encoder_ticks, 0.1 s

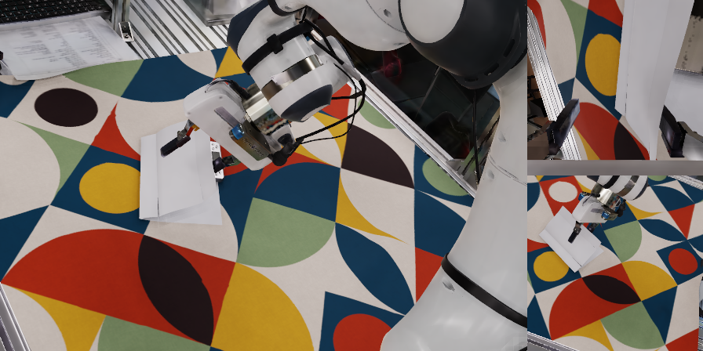R joints -6 19 -3 -132 69 135 -2, 536 18 92, 24 62 -75, -26 -70 -66, 81. Camera -42 449 793, 49 -54 -69, -54 -80 24
1981,2261,2008,551,2836,3587,2028,81

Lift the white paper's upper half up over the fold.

2029,2210,2018,552,2765,3625,2158,81
